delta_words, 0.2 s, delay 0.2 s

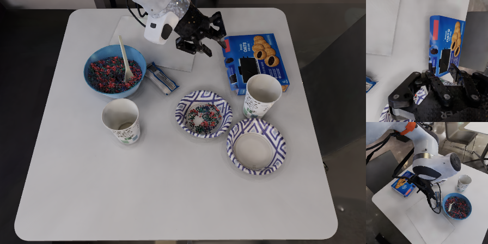R 88 555 508, 62 78 6, 78 -62 6, 43. Camera 669, 0 89 45, 100 0 0

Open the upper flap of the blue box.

R right 9 down 35 near 15 tipright 4 open 1
